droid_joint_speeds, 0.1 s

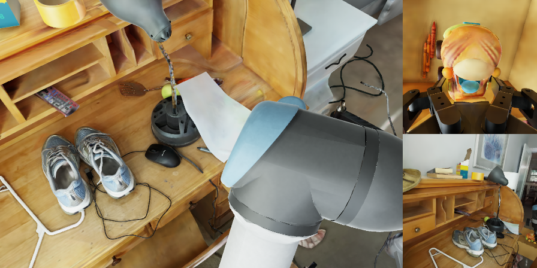R joints -238 -47 103 -150 -104 -63, 387 -488 102, -18 -16 -97, 9 -99 15, 64. Camera 176 31 1015, 44 -34 -83, -61 -79 0

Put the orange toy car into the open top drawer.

[0.00, 0.23, -0.04, -0.20, 0.00, 0.00, 0.71]
